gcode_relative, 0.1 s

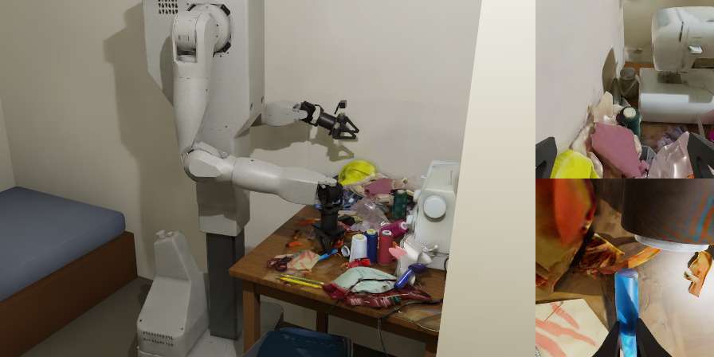R 451 -198 40, 1 0 -100, 81 -58 1, 11. L 454 259 329, 94 3 -35, 2 -100 -2, 90. Base. Camera 745 -1813 894, -28 90 -34, 95 30 0

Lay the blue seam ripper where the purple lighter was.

T1 G91 G1 X0.4 Y2.6 Z-0.6 A0.9 B-0.2 C2.3 S0.0
